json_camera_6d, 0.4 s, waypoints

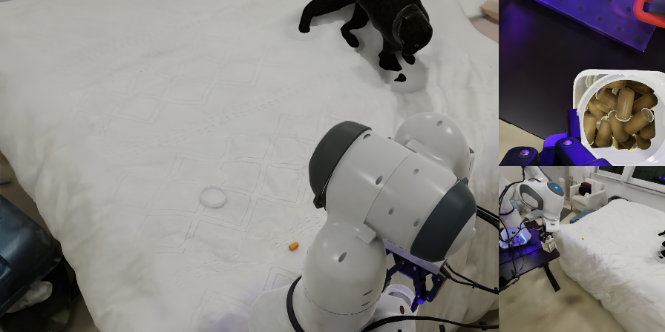R 293 263 1533, -21 88 43, -79 -41 45, 62. Camera 1454, 0 -74 -68
{"arm": {"position": [0.293, 0.263, 1.533], "rotation": [-0.569, 0.248, -0.784, -0.794, -0.413, 0.446], "gripper": 0.062}}

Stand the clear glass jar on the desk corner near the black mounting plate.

{"arm": {"position": [0.295, 0.276, 1.537], "rotation": [-0.572, 0.248, -0.782, -0.793, -0.412, 0.449], "gripper": 0.022}}
